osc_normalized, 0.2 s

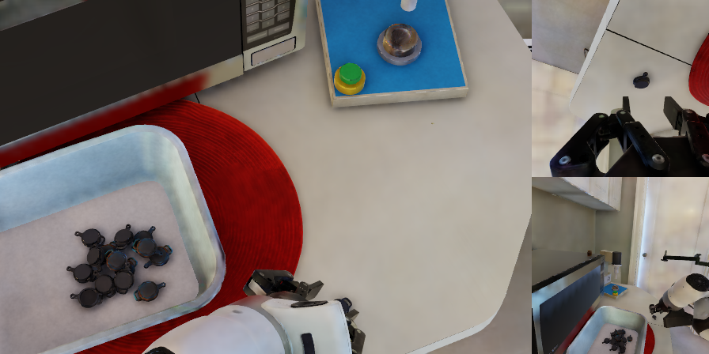R 446 -77 50, 33 -56 -76, 86 51 0, 46. Camera 162 90 954, 45 -14 -88, -31 -95 0

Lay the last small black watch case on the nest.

[0.001, 0.001, -0.002, 0.000, 0.000, 0.000, -0.04]
